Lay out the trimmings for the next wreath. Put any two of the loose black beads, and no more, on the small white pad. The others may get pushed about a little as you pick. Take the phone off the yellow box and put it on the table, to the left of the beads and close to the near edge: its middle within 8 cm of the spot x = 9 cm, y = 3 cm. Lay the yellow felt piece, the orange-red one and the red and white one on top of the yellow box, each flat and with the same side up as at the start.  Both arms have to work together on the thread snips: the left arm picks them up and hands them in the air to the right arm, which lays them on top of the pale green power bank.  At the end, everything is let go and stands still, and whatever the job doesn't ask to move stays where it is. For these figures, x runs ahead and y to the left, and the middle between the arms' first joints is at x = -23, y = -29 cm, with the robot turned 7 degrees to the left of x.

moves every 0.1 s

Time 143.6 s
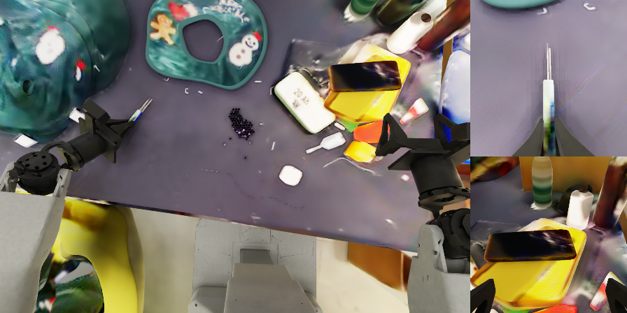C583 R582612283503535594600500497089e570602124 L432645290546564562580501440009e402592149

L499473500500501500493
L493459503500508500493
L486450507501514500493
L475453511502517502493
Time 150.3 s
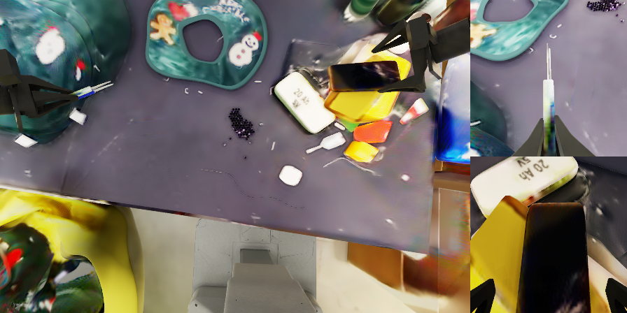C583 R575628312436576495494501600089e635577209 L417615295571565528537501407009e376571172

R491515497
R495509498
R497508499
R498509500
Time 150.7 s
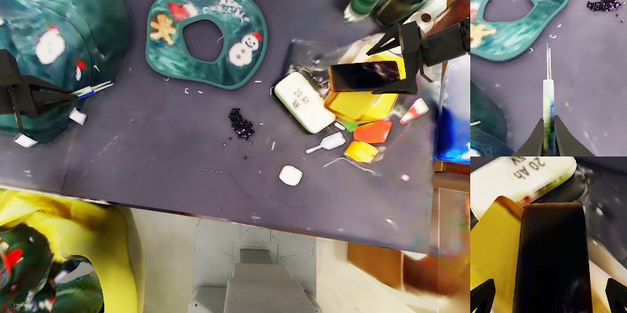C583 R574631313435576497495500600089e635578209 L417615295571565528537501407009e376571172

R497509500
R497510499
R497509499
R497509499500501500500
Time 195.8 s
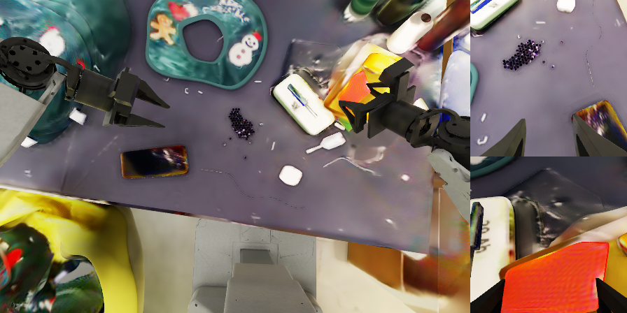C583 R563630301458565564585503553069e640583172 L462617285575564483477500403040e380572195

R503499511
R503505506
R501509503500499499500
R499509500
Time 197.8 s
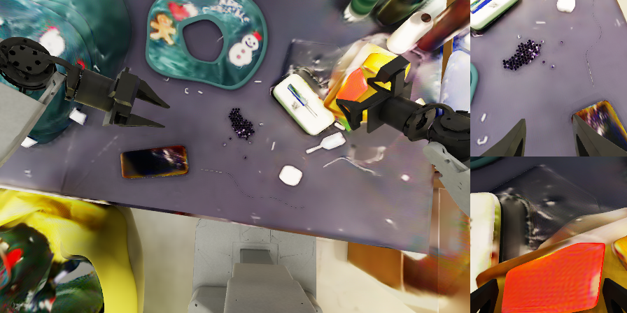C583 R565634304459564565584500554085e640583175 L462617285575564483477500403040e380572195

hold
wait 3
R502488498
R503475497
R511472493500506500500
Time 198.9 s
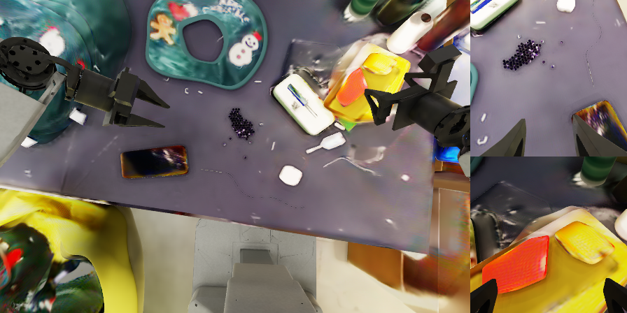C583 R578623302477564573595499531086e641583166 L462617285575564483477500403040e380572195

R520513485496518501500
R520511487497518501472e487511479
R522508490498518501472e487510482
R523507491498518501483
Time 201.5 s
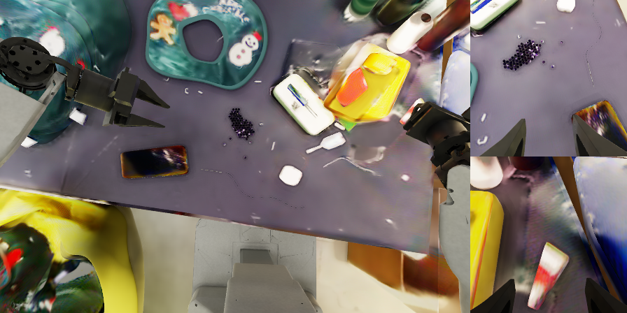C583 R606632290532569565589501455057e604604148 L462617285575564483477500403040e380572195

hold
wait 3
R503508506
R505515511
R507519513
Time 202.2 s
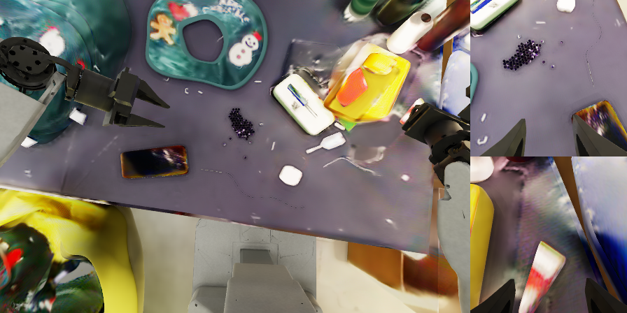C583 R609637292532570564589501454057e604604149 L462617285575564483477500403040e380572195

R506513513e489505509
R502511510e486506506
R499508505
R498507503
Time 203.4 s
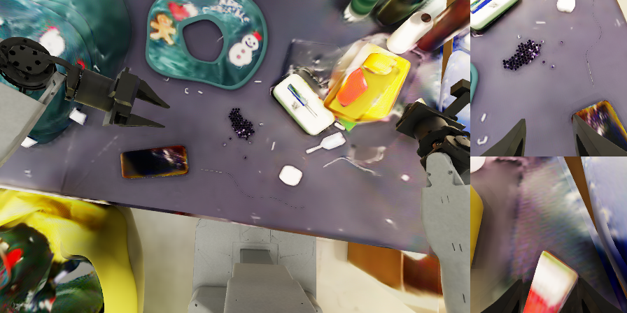C583 R609645296531569565590502455034e599606152 L462617285575564483477500403040e380572195

R501501500500501500468
R500501500500500499488
R500501500500500499489
R501500500500500500489
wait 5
R500487499
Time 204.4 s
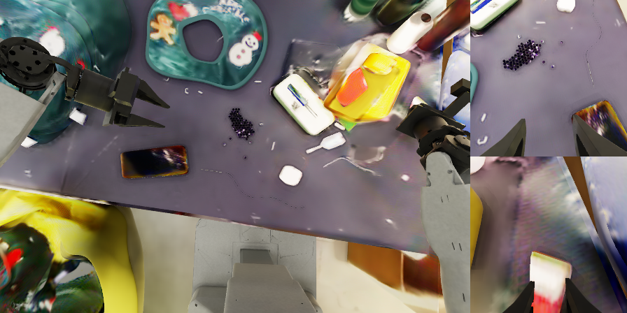C583 R609645296531569565589501455023e599606153 L462617285575564483477500403040e380572195

R499473498
R493458498
R488445501
R476461506502498501490
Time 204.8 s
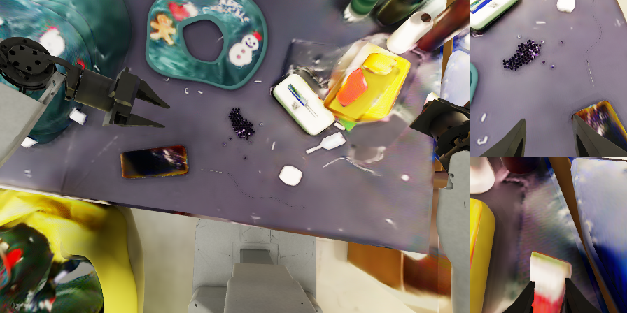C583 R608631295533570564589499455023e597606153 L462617285575564483477500403040e380572195

R469479510502497501490
R470493511501496501490
R468497511501496501490e480506510
R470499510501497500490e478506510
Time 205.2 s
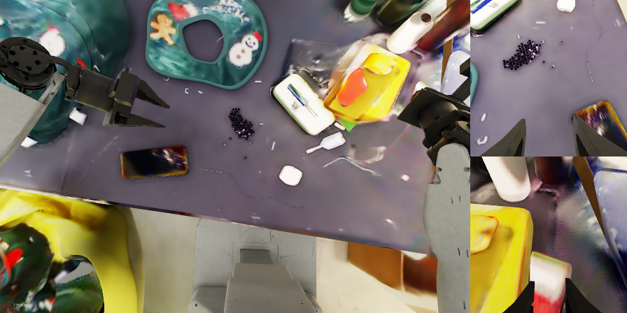C583 R598628299531569566591500458023e592608157 L462617285575564483477500403040e380572195

R468500510500497501490
R477498508500497502490
R485499507
R486502507501499500490
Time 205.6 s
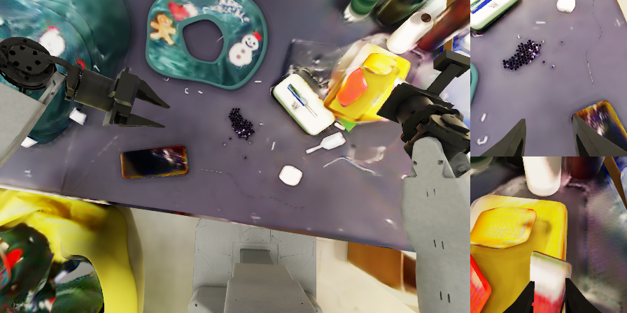C583 R589629301527570566592501461023e587610160 L462617285575564483477500403040e380572195

R484504506
R488501505e487502502
R494502503e488502499
R493506502
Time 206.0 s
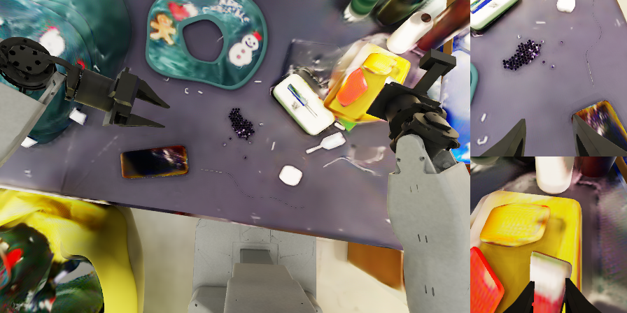C583 R584631303527570567592501462023e583610161 L462617285575564483477500403040e380572195

R497507501
R499506501
R499505501
R499505501
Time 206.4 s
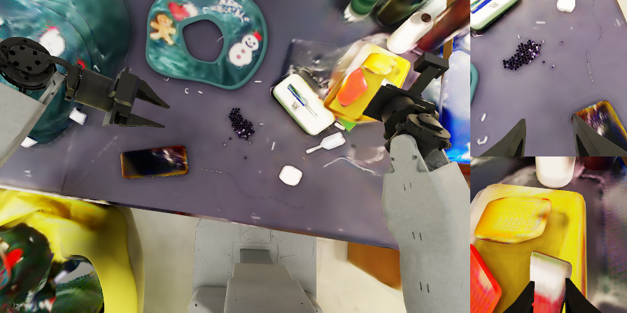C583 R585634303527570566592501461023e583610161 L462617285575564483477500403040e380572195

R498505501
R499502501e495501498
R498500501e495501498
R498498500
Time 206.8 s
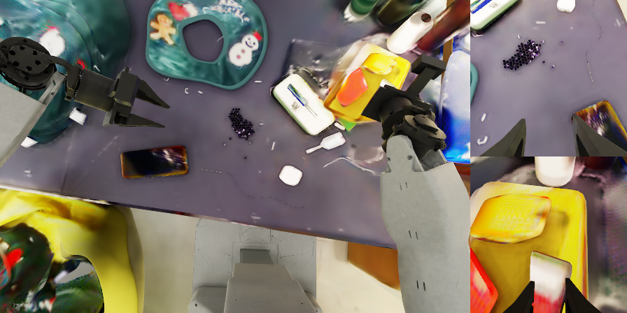C583 R585635303528569567592500462023e583610160 L462617285575564483477500403040e380572195

R497498500
R498498501
R498498501
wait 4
R500500500500499500517
R500500500500499500517
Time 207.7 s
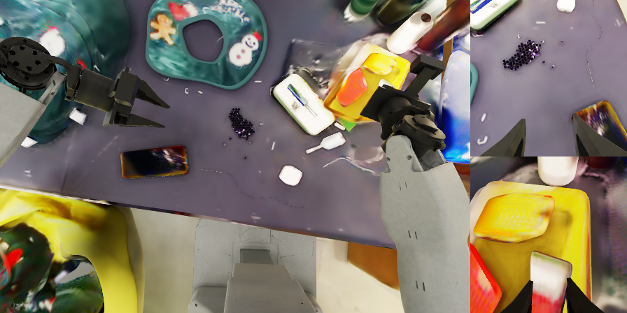C583 R584635304527569567593501462031e582610160 L462617285575564483477500403040e380572195

R501500500500500500514
hold
hold
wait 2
R500495499 L509504496501502505500
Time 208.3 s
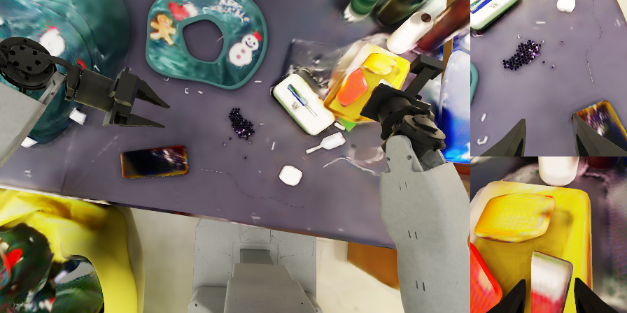C583 R584635304526569567593501462039e582610160 L462618285574565483477500403040e380572195

R499489498 L518508492503505510500
R499484497 L525509490504506513500
R499481497501499500500 L527506492504506512500
R500479494502497500500 L527506493504506512500
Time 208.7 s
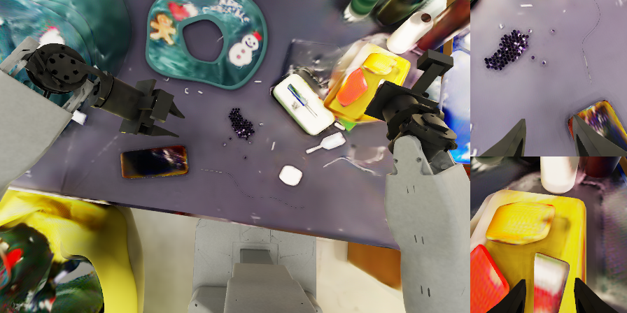C583 R583629303526569568593501464039e583610160 L469623281559578481470500405040e382573198

R502478491502494500500e512497490 L528506493504506512500
R505481489502492499500 L528506492505506512500
R509485488503492498500 L528506492505506512500
R507489488504491498500 L527506491505506512489
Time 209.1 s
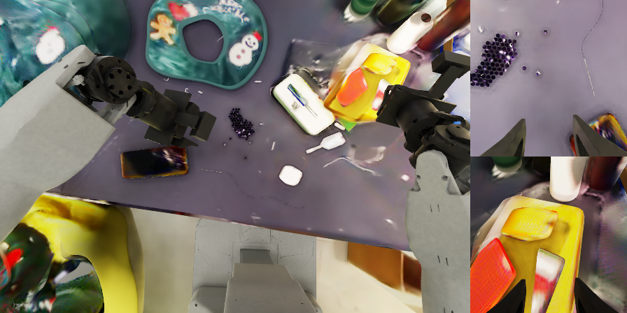C583 R584623299518566573597502474039e590608155 L478627277542589483462500407037e386575203

R508491488504491498500 L528506492505506511489
R509493488503491498500e552482487 L528505493506506511494
R509493489503492498500e555478489 L528506493506506511500
R508493489504490499500e555476489 L528505493506506511500
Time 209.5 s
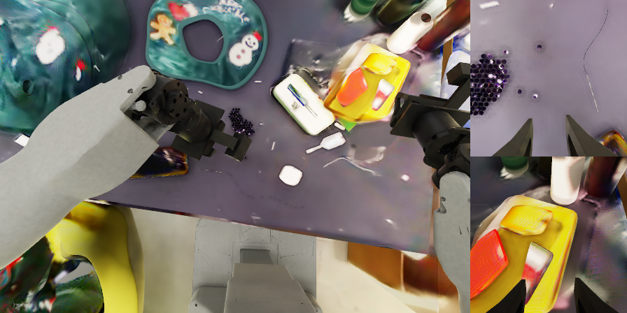C583 R587619295511562578599502485039e606603149 L487631272525596487455500411028e392578209

R508493489504490499500e550475488 L528505493506506511500e516502525
R505498491502494499500 L519501497504504506500e508497520
R505499493501495499500 L516499500504503505500
R502496495503495500500 L514500502506503507500
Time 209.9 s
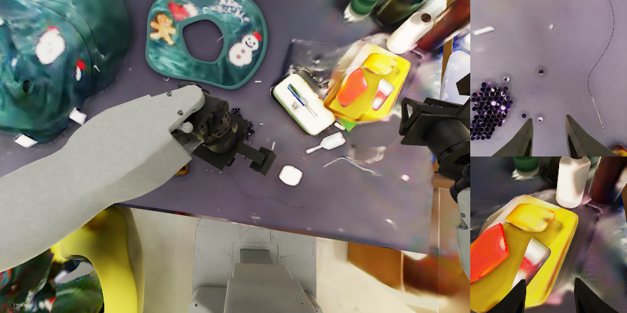C583 R588618292503559580600502495039e619596145 L494633271513599493449501414028e396579216

R502496494503495500500 L516504497505504507500
R504500494501497499500e522486498 L515501496502502503500e507497516
R503498496501497499500e520487500 L511500497501501503500e504494516
R503496498501497499500 L507499501503502503500
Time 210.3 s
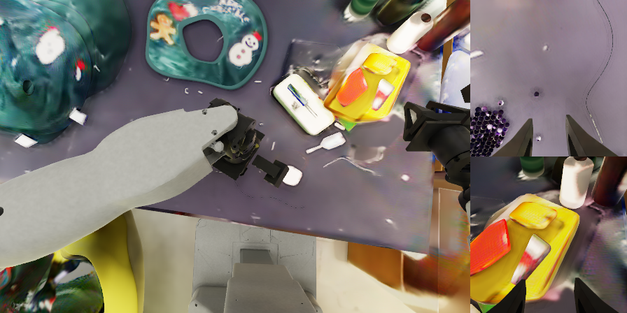C583 R589617290500558582600501500039e626591143 L499635267507600495446499416028e399578221

R502496498502497499500 L507498505504502503500
R501499497501497500500 L509500499502501503500
R501499496501497500500 L511502495501502503500e506496513
R502498497 L510502497502502503500e505494515
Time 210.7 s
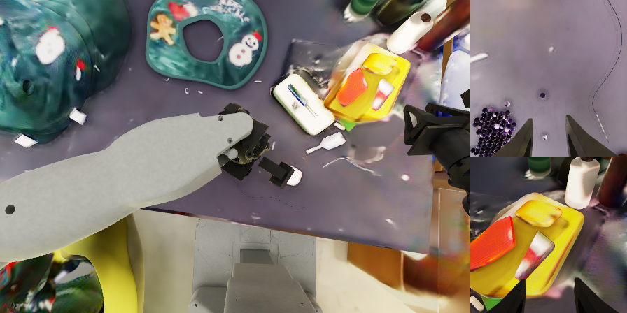C583 R589618289496557582600501504039e629589142 L501636266502600498444499417028e401578224

R502497498501498500500 L507499501503501502500
R501498499e507495499 L505496505
L503498502
L502499500
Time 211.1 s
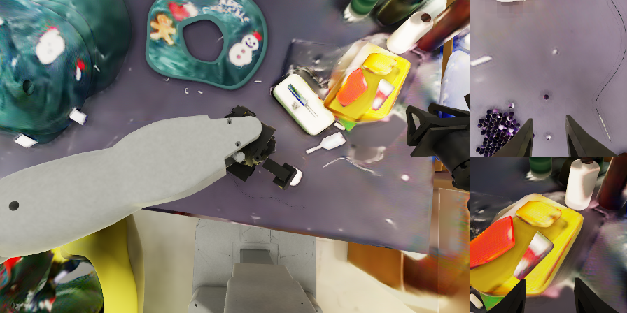C583 R589617288495557582600501506039e630587142 L502636267500600501444501417028e402577226

L502499500
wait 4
L501508501
L501516501
L500513501
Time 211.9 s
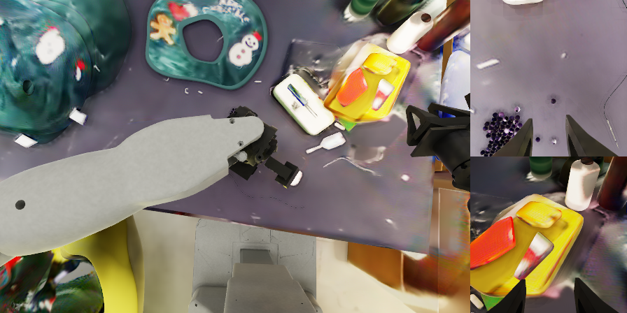C583 R589617288495556582600501506039e631587142 L503638268501600502445502417028e403577226

L499514498
L499513499499501501500e502499503
L500513500e502499503
L499510500
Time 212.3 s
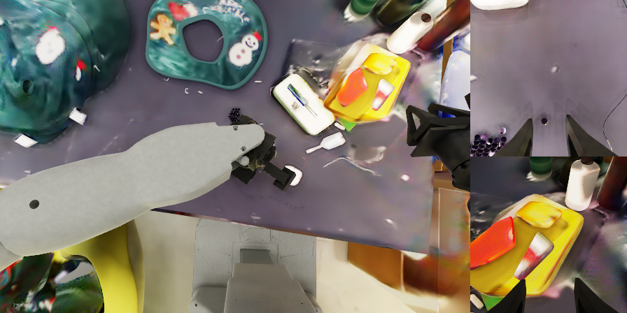C583 R589617288495556582600501506039e631587142 L503644266500600500444500417028e403578226

L499507503
L499507502
L499506501
L500506501
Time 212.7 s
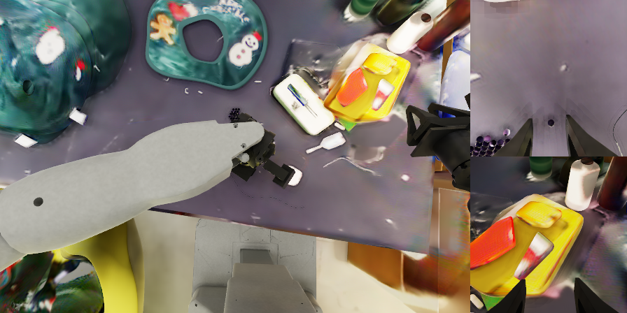C583 R589617288495556582600501506039e631587142 L503645268500600501444501417028e404579226

L500507499
L499505499
L499503499
L499502500
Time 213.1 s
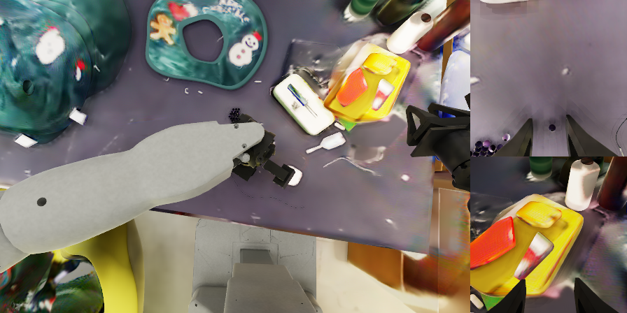C583 R589617288495556582600501506039e631587142 L503646268501600501444501417028e404579226

hold
L499502500
L499502500
hold
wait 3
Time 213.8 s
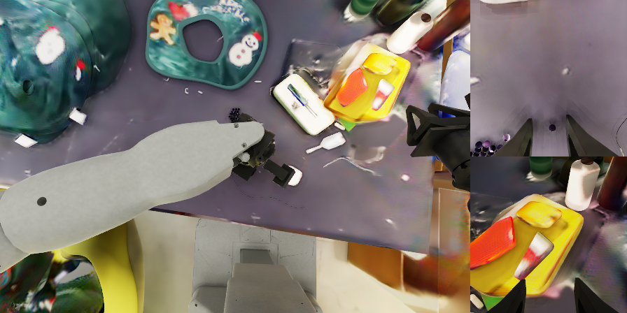C583 R589617288495556582600501506039e631587142 L503646268501600501444501417028e404579226

L499501500500500500472
L499501500500500500472
L499501499500500500485
L499500496
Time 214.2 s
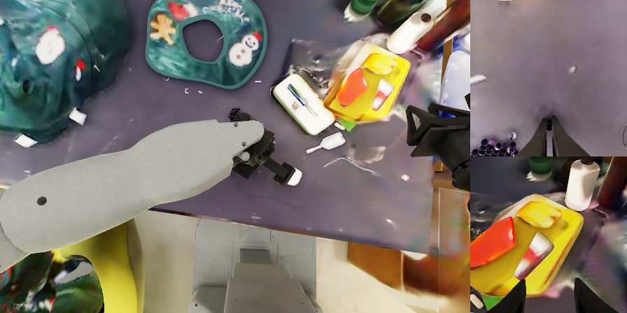C583 R589617288495556582600501506039e631587142 L504646269501600502444503417005e404579226

L499500496
L500500497
L500500498
L500500498
L500500498
L501500498
L501488498
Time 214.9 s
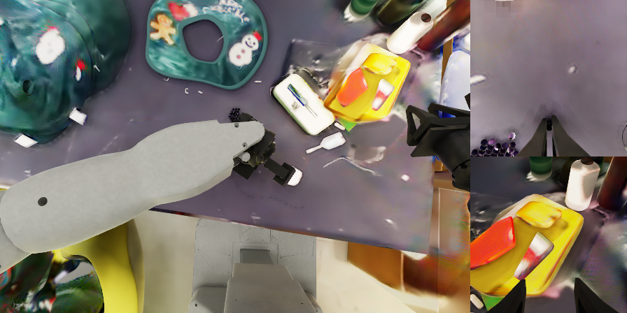C583 R589617288495556582600501506039e631587142 L504646268501600502444502417005e405579226

L501476498
L511473499
L520476503503500499497
L527484502503501499497
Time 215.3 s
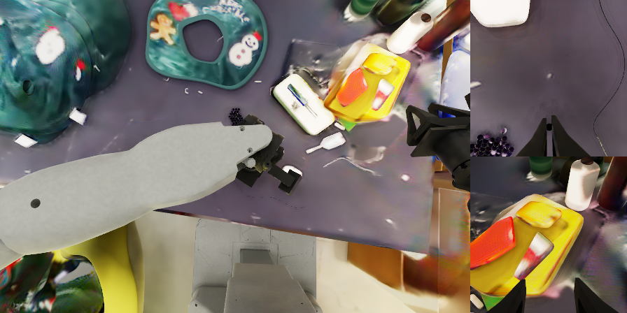C583 R589617288495556582600501506039e631587142 L506640264499600498444498417005e406578228

L531490498503502499497
L532494497503502499497
L530494497503501499497
L530494498503501498497e520501515
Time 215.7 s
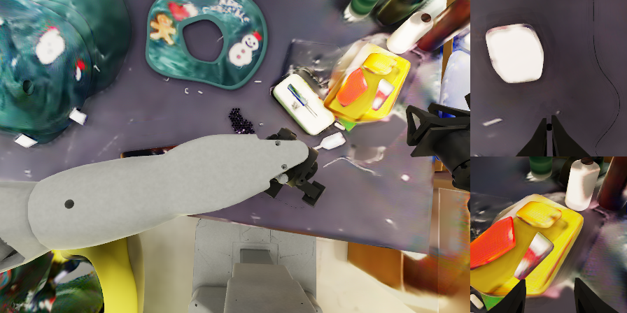C583 R589617288495556582600501506039e631587142 L517639258499600498441498419005e413581231

L530494498503501498497e520501516
L529493501503501499497
L529493501503501499497
L520494504503501499497
